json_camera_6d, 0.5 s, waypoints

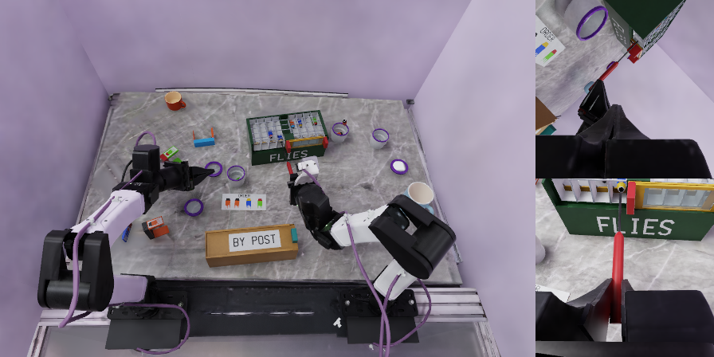R 80 5 1005, -23 -69 69, 97 -19 13, 12. L -168 -21 941, 57 -23 79, -5 -97 -25, 0. Camera 965, 2 -51 -86
{"right": {"position": [0.080, 0.005, 1.005], "rotation": [-0.041, -0.700, -0.713, 0.973, -0.190, 0.131], "gripper": 0.012}, "left": {"position": [-0.168, -0.021, 0.941], "rotation": [-0.817, -0.102, 0.567, -0.051, -0.968, -0.247], "gripper": 0.000}}

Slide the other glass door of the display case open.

{"right": {"position": [0.078, 0.002, 1.007], "rotation": [-0.046, -0.698, -0.715, 0.971, -0.198, 0.130], "gripper": 0.000}, "left": {"position": [-0.168, -0.021, 0.941], "rotation": [-0.816, -0.100, 0.570, -0.052, -0.968, -0.244], "gripper": 0.000}}
